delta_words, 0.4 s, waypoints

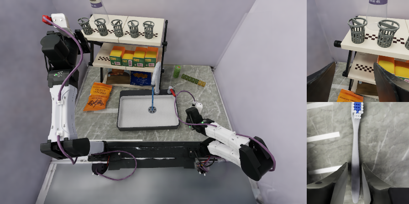R 276 845 356, 12 73 67, 98 0 -18, 26. L -339 366 542, -13 -9 99, 99 0 14, 69. Camera 864, 2 86 51, 100 -2 0

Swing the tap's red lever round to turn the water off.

R left 9 up 63 away 9 tipaway 1 ccw 3 tipright 1 open 1 L right 0 open 1
